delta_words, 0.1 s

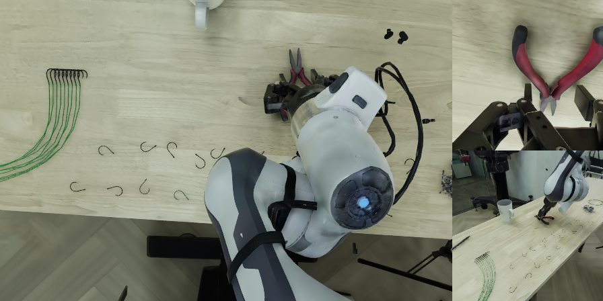R 111 732 16, -6 92 38, -99 -1 -15, 51. Camera 751, -2 99 -15, 100 2 0

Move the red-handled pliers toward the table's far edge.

R right 3 down 4 away 5 tipaway 0 close 4
